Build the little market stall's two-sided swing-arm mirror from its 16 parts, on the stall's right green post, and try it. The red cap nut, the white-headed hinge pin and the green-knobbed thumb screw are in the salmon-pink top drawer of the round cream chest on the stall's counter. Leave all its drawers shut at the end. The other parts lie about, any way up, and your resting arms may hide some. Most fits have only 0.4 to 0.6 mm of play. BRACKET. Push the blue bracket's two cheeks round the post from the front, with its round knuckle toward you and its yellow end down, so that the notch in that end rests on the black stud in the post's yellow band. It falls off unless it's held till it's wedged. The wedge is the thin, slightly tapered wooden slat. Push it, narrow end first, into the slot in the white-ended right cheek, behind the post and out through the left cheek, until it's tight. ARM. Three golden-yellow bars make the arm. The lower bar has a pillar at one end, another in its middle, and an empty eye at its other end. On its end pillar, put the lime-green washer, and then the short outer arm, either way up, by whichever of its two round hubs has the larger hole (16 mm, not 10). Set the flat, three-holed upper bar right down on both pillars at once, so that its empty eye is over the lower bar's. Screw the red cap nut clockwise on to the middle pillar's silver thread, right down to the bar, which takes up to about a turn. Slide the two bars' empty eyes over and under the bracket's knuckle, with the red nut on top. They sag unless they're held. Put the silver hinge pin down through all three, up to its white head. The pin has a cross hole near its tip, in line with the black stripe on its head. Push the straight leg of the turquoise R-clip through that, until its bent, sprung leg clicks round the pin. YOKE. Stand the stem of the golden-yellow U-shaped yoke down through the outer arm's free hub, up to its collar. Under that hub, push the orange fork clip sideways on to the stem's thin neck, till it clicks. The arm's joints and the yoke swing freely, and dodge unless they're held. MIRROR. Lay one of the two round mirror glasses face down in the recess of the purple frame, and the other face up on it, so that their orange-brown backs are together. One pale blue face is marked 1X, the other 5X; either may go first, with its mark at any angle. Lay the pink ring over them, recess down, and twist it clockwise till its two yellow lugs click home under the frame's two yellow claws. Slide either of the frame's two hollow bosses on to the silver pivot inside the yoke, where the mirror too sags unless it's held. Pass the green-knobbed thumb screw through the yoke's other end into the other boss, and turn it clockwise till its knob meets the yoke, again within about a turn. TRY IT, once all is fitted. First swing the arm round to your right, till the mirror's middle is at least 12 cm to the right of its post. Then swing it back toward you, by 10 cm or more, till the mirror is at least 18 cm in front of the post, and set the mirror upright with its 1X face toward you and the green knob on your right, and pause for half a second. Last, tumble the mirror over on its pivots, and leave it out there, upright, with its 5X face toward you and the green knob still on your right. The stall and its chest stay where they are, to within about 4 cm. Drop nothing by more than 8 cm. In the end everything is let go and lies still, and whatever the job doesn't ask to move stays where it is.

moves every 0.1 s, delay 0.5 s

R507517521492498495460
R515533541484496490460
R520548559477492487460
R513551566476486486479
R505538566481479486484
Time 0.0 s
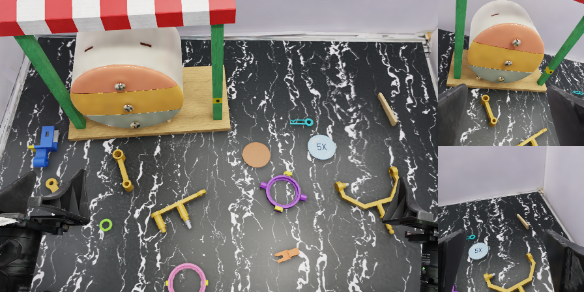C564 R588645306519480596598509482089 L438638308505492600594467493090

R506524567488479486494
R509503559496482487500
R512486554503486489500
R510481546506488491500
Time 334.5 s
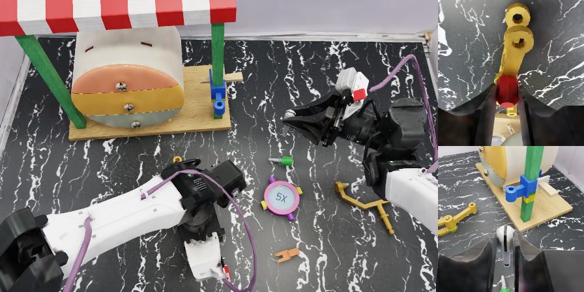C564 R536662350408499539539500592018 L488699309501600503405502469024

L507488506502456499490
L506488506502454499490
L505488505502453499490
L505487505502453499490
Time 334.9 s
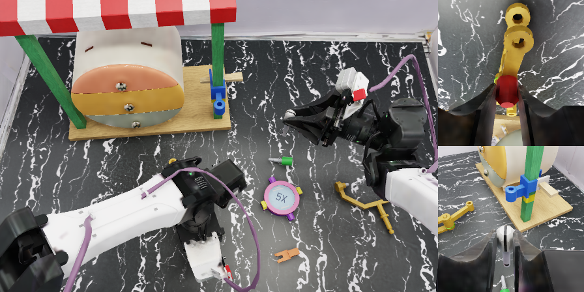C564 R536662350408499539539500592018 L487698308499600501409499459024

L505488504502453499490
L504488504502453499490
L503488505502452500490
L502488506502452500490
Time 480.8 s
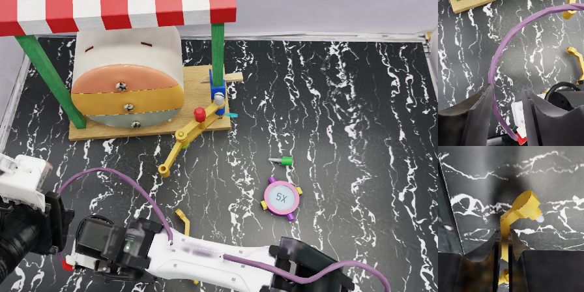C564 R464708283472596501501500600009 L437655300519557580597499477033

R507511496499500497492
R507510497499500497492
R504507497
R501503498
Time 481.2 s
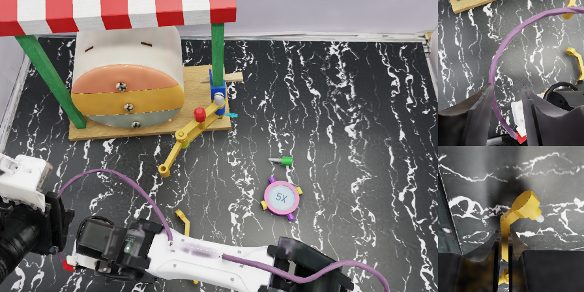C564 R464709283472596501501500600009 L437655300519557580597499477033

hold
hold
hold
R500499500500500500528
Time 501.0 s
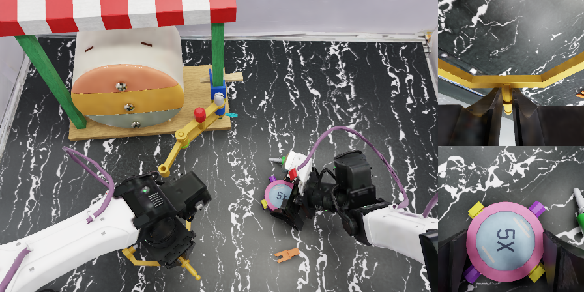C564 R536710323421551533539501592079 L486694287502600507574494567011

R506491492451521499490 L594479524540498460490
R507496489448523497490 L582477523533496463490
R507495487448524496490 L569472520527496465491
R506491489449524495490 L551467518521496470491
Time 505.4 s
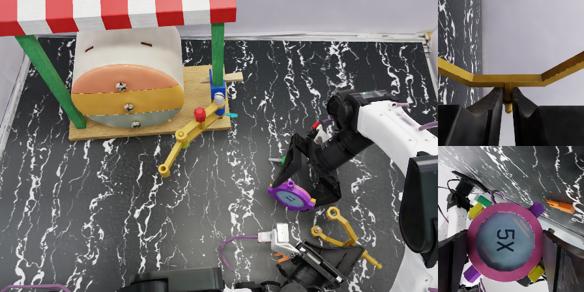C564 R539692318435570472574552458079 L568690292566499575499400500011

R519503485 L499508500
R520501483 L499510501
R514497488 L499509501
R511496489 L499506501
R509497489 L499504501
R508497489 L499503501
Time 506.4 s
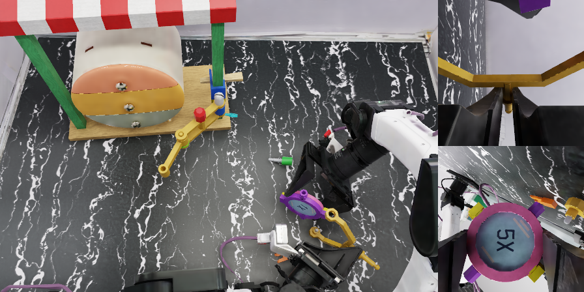C564 R546694313435570472574552458079 L568693292566499575499400500011

R507496490 L499502501
R506496489
R504496491 L499502501
R502495492 L499502501
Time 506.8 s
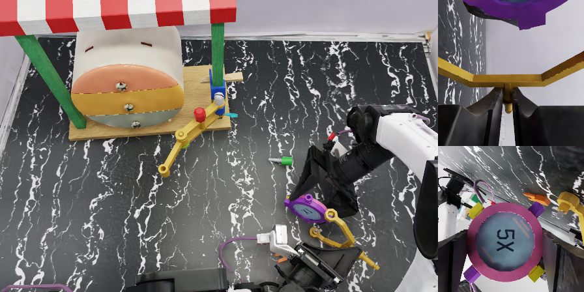C564 R548695312435571473574552458079 L568694292566499575499400500011

R500495493 L499502501
R500495493 L499502501
R500495493
R500495494 L499502501
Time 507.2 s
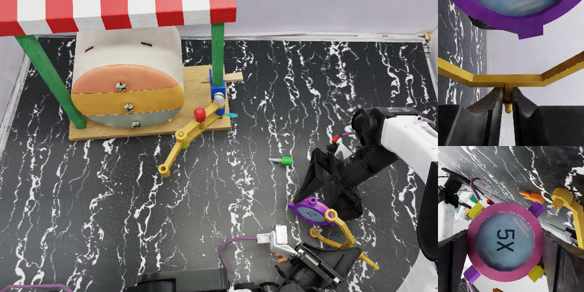C564 R550695311435571473574553458079 L568694292566499575499400500011

R500496495
R500498496
R500499497
hold
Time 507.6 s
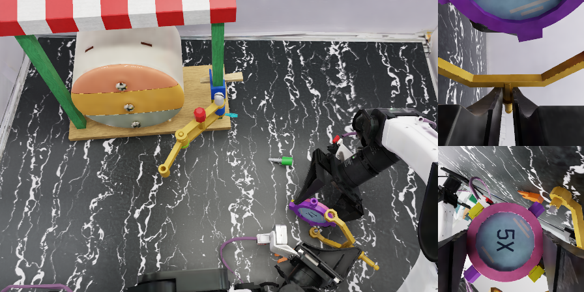C564 R550695310435571473574553459079 L568694292566499575499400500011

hold
hold
hold
hold
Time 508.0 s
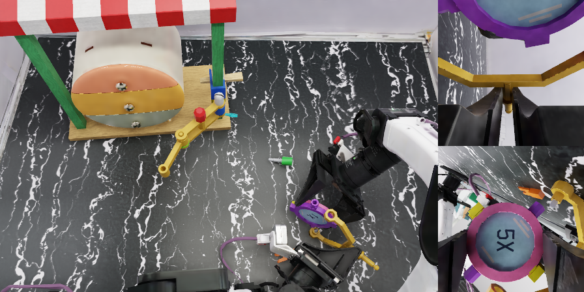C564 R550694309435571472574552458079 L568694292566499575498400500011

hold
R502501498
R504501496
R505502495500500499490
R506502496501500498490
R506502498
R505502499
R504502500
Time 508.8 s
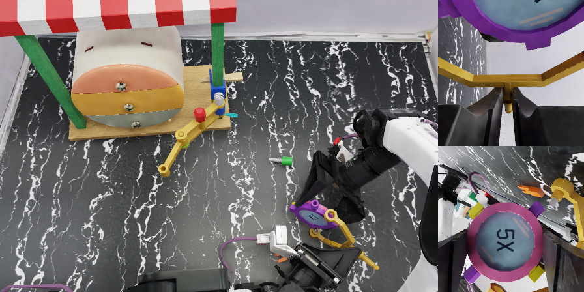C564 R550694308435570471575552458079 L568694292566499575498400500011

R503502501
R502501502
R502501502
R502501503
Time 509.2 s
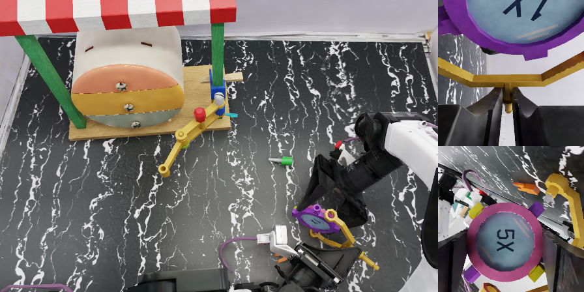C564 R551694306436571471575551459079 L568694292566499575498400500011

R501501502
R501501502
hold
hold
hold
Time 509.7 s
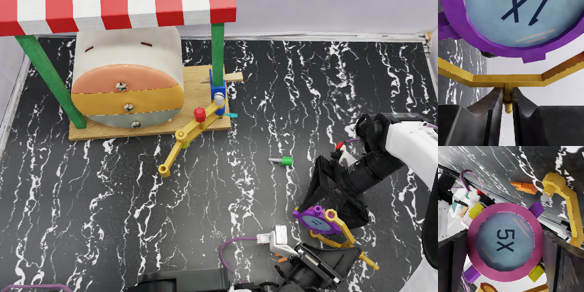C564 R552694306436571471576551458079 L568694292566499575498400500011

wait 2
R499501501 L500501500
R498502501501499500490
R498503501501499501490
R499504501502500502490 L500500500
R500505500502500503490
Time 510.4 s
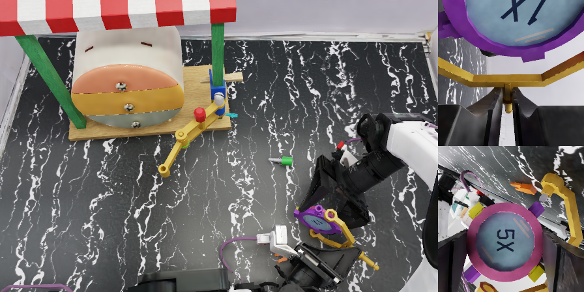C564 R552694306436572471575551458079 L568694292566499575498400500011

R500505499502500503490
R499502500501500503490
hold
hold
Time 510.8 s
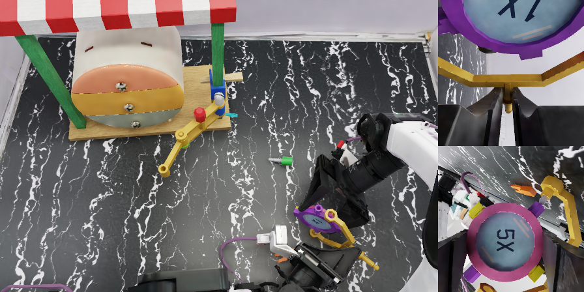C564 R552695307436572472576551459079 L568694292566499575498400500011

hold
R500501500502500504490 L500499500
R502500499504500506490
R502500498506500508490
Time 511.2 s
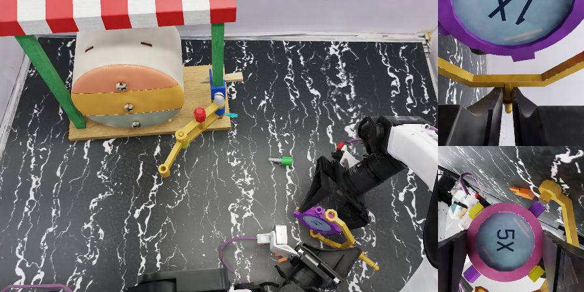C564 R552696306435571473575553460079 L568694292566499575498400500011

R503498498507500508490 L500498500
R502498498507500508490
R502498498507499508490
R502498498507500509490 L499498501
R502498498507499509490
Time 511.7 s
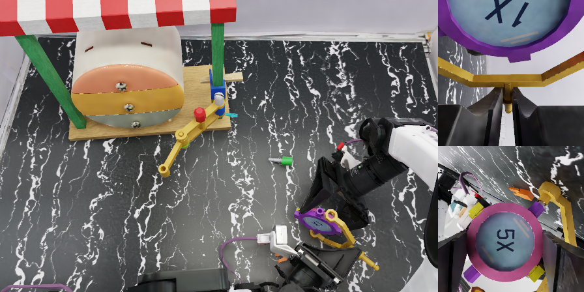C564 R553696306432569475572557461079 L568694292566499575498400500011

R501499499505499507490
R500500500503499504490
R500501500
R500502501
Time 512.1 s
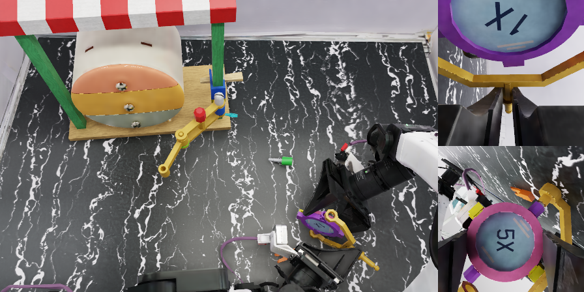C564 R553696305427565480568565465079 L568694292566499575498400500011

R499502501
R499503501
R500503501
R500503501
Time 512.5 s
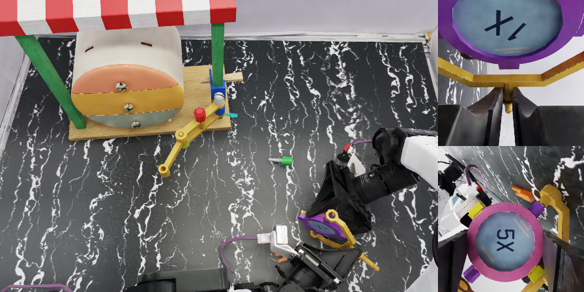C564 R554696305424563482565569469079 L568694291567499575499400500011

R500502501
R500502501
R500502501
R500502501
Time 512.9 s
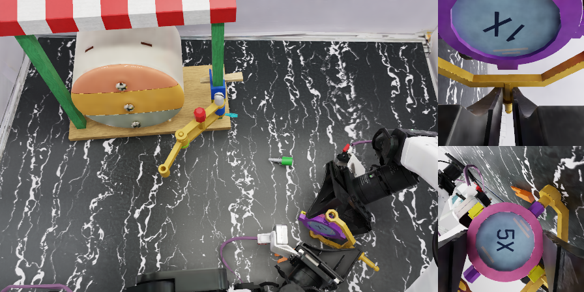C564 R554697305424563482565570469079 L568694291567500575499400500011

R499502501
R499502501
R499502501
R499501501
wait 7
R500500500500500499514
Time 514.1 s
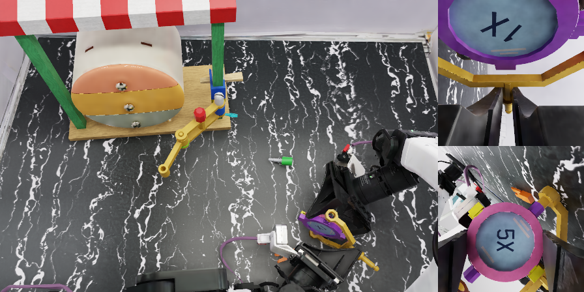C564 R554697305424562483564570469079 L568694292566500575499400500011

R501500500501500499511
R501500500501500499511
hold
R502499500
R503499501
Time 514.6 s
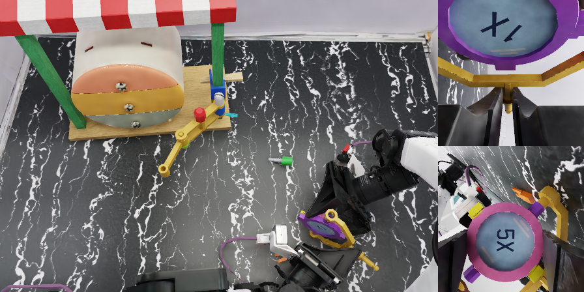C564 R554697305423562483564571469079 L568694292566500575499400500011

R505498503
R507497506
R509496509
R510495510
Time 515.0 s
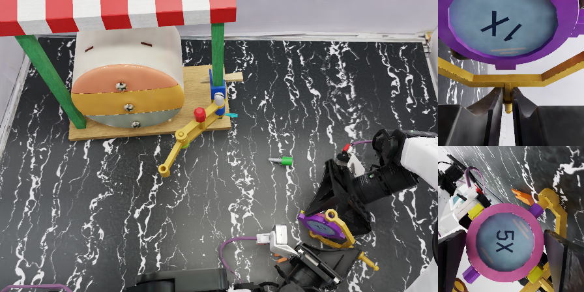C564 R554697305423562483564571470089 L568694292566500575499400500011

R510494508
R511494506
R512493507
R513493507498498499500
R512493507498497499500
R509494502498497499500
